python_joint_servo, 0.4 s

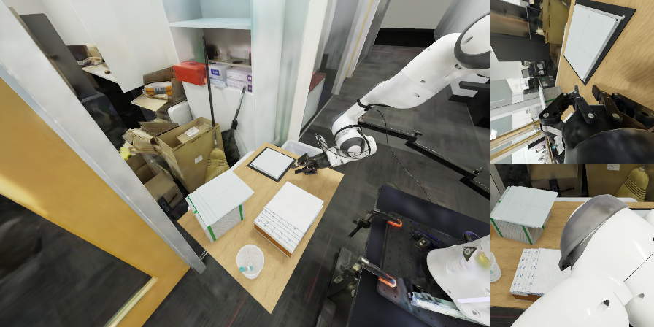R joints -57 53 21 -115 98 142 102, 552 -217 104, 76 38 -53, -47 -25 -85, 40. Camera 389 406 753, 44 -56 -70, -81 -58 -5
arm.servo_j([-0.995, 0.916, 0.366, -2.015, 1.714, 2.481, 1.780])
arm.gripper.move(0.040)

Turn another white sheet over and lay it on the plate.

arm.servo_j([-0.943, 0.952, 0.257, -1.889, 0.995, 2.095, 2.031])
